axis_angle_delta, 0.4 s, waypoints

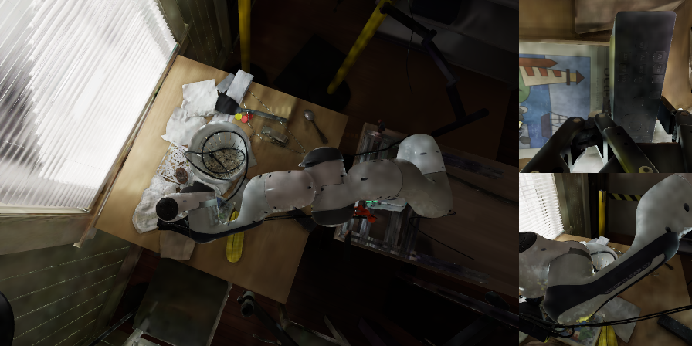R 732 313 52, 9 -8 -99, 100 -2 9, 46. Camera 453 272 1101, 4 -16 -99, -95 -31 1

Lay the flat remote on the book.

position: -0.2 0.7 -1.1; rotation: 0.03 0.72 -0.70 1.8; gripper: 0.6
